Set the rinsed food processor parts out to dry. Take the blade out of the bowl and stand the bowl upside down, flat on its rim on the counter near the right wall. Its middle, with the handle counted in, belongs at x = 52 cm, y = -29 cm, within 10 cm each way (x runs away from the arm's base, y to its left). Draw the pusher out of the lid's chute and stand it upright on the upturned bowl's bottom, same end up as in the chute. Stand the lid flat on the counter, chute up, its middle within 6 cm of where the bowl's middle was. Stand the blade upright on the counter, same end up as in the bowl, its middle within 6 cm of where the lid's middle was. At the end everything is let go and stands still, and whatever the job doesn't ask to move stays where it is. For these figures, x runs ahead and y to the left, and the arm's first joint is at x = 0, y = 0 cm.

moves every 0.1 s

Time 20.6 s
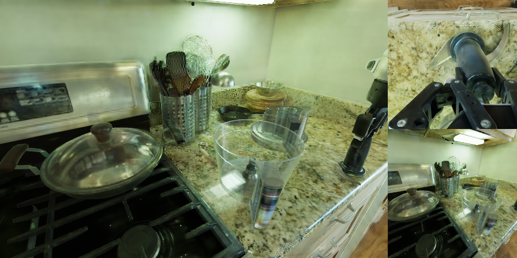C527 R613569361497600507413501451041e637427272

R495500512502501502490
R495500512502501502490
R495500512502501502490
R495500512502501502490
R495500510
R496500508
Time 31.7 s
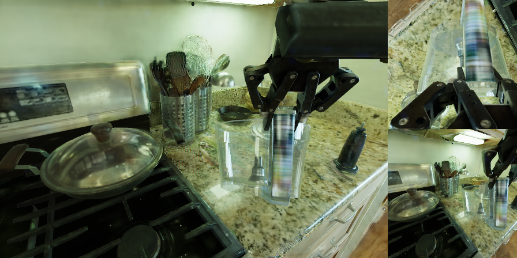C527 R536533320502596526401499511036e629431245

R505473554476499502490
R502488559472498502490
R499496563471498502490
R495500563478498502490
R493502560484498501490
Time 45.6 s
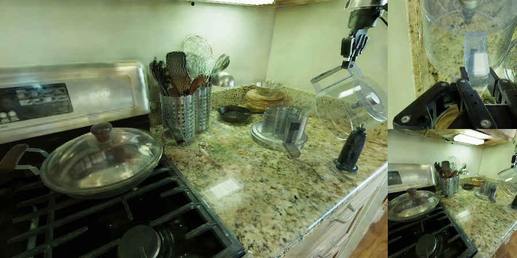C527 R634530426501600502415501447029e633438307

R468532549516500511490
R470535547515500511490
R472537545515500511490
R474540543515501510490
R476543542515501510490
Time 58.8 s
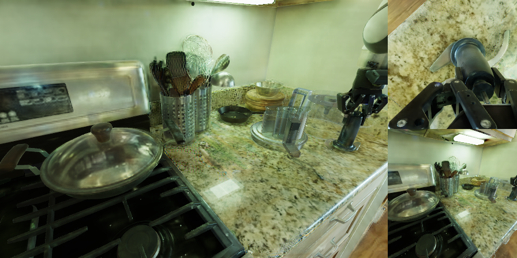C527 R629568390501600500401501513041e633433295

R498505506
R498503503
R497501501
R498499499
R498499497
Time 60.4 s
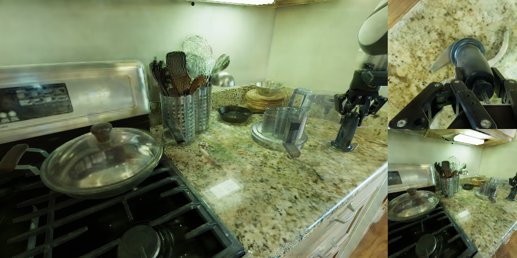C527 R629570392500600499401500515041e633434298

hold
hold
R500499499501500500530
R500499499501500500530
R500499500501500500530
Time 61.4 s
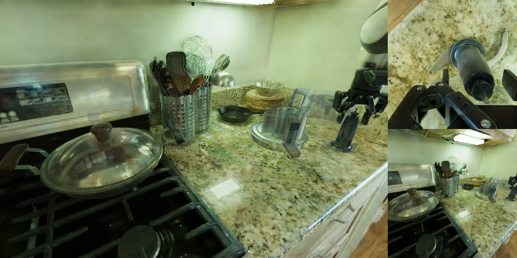C527 R629569391500600500401500515070e633433296

R500502502
R500502502
R500502502
R500502502
R500502502
R500483502
R500464502
R495447502500504500514
R490434501499509500514
R477442500498521500511
R465456500498530500500
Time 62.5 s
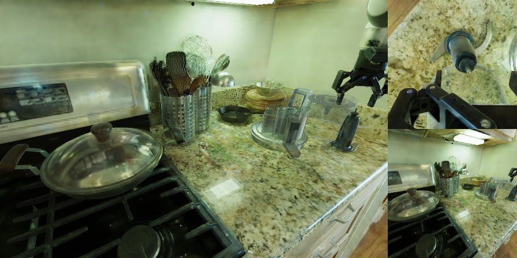C527 R626554393499600501404499527084e634430289

R456473500497538500500
R452484501497541500500
R451488502496543500500
R452488504496545500500
R452488506496545501500
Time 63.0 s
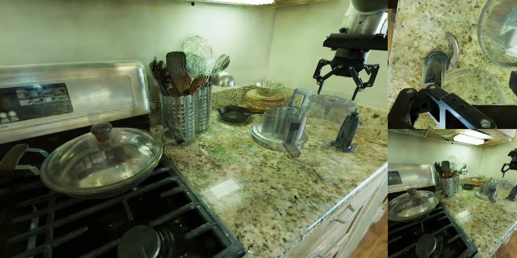C527 R608548393498600502430497572084e631430287

R452489507496546501500
R452490507496545501500
R452490507496545501500
R459491507496539500500
R465492506496533500500
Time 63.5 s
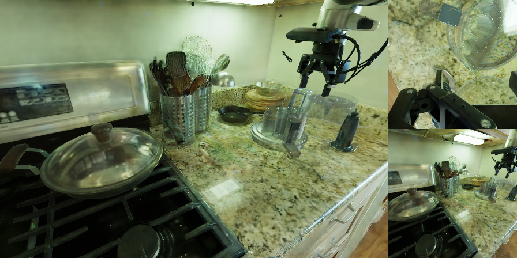C527 R591544394496600502477497597084e628431289

R478495505496521500500
R488496503496512500500
R495497502496506499500
R498497501496504499500
R498497501497502499500
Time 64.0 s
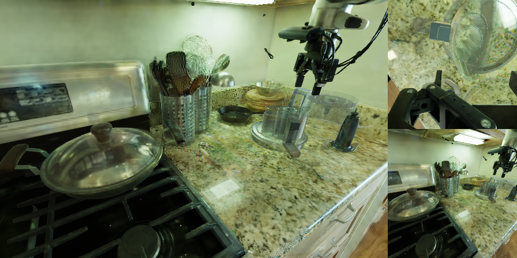C527 R587544395496600501490498599084e627432291

R498497501497502499500
R498498501
R498499501
hold
hold
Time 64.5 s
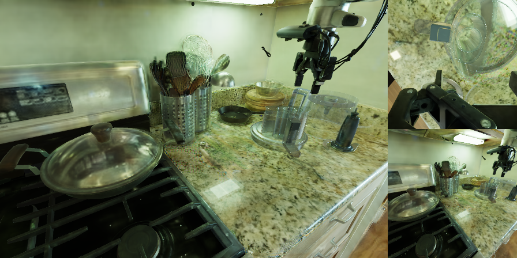C527 R587543395497600499492501600084e626432292

hold
hold
hold
R502499499
R502499499
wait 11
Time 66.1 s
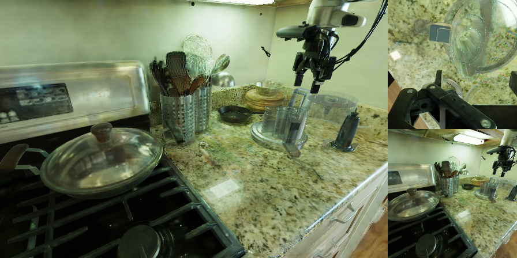C527 R587543395497600499492501600084e626432292

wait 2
R501501498
R502516499
R502532499500499500500
R501541501
R499546505
R498543507
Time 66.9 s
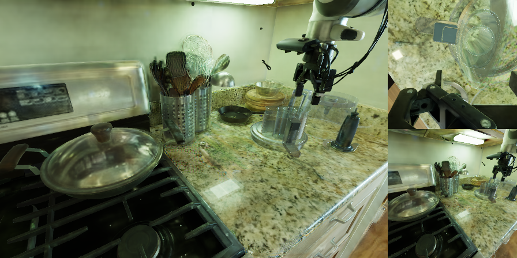C527 R588553393497600498492502600084e626433294

R497539509
R497527509
R497517509502498501500
R497509509502498501500
R497505509502498501500
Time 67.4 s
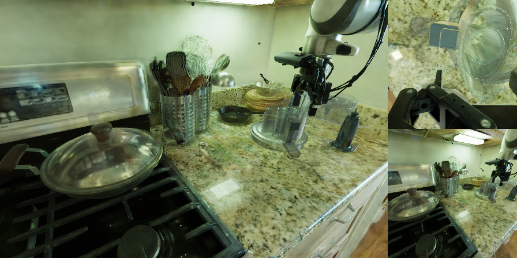C527 R588560393498600497491503600084e624435298

R497504508
R497504508
R497504507
R498504505
R498503504
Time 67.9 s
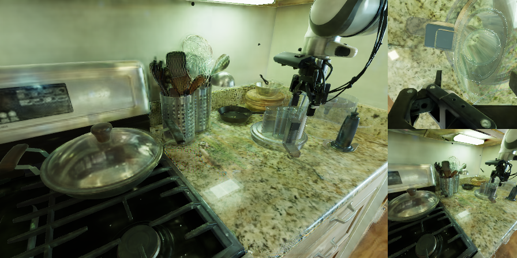C527 R587561394497600499490501600084e624435299

R498501503
R498499502
R498498502
R499498502
hold
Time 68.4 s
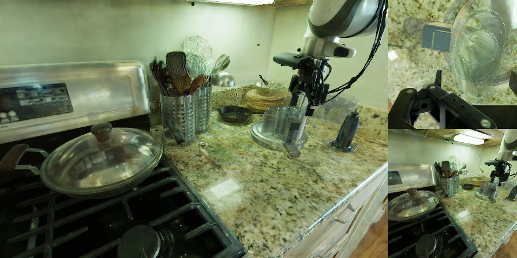C527 R587561395497600499490500599084e624435299

hold
hold
hold
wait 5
R500500499500500500460
R500500499500500500460
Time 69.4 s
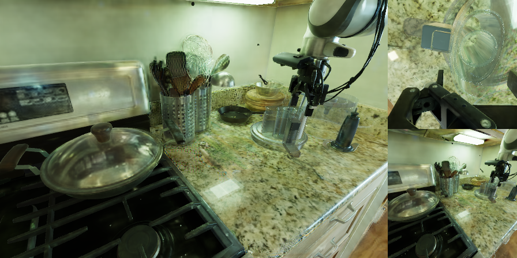C527 R587561395497600499490501600076e624435300

R500500499500500500460
R500500499500500500460
R500500499500500500460
R500500499500500500460
R500500499500500500460
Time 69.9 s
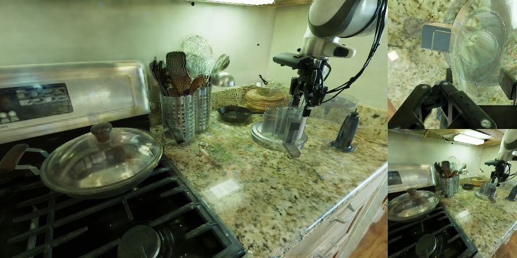C527 R587561395497600499490501600062e624435299

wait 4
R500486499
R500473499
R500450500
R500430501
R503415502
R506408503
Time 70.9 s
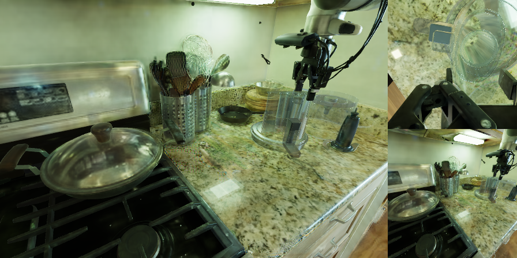C527 R587544395497600497490502599060e626433294

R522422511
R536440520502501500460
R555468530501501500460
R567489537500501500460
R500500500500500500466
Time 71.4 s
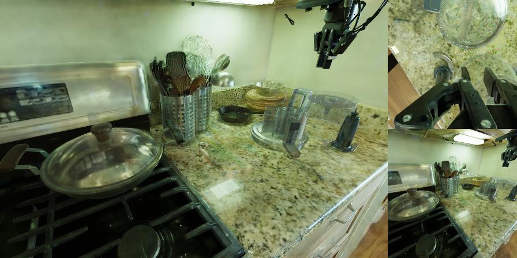C527 R601525402496600500490500600021e630431288

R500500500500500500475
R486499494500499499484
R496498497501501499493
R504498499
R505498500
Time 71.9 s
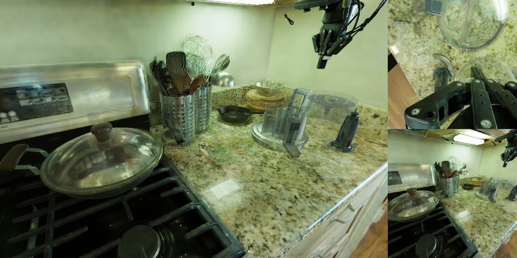C527 R598525401495600499488500599000e630431289

R505498500
R493509499500506499540
R481520498500509499540
R464536496500512500538
R450549497501513500529
